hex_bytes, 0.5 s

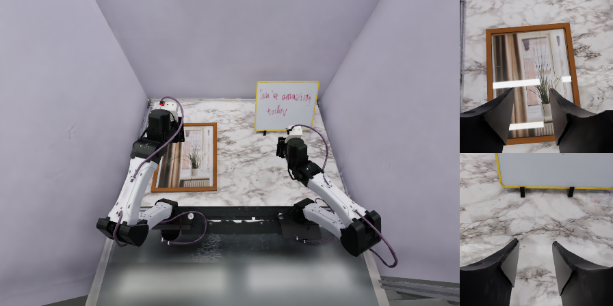R 263 778 488, -2 39 92, 100 -1 3, 46. L -219 662 482, 4 53 85, 100 0 -5, 48. Camera 959, 1 87 49, 100 -1 0

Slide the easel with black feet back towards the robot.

8047FF7FA80580A80477A7FE8048008008008006E9
